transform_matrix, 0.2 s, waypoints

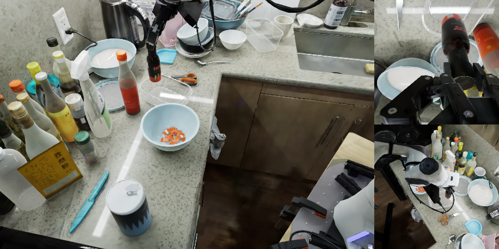R 760 0 228, 32 18 -93, -49 87 0, 34. Camera 178 492 666, 44 -50 -74, -75 -66 0
matrix: -0.807 -0.494 0.324 0.760 -0.459 0.870 0.183 0.000 -0.372 -0.001 -0.928 0.228; gripper: 0.034

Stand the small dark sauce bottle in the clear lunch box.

matrix: -0.803 -0.499 0.327 0.754 -0.463 0.867 0.185 -0.005 -0.376 -0.003 -0.927 0.199; gripper: 0.000
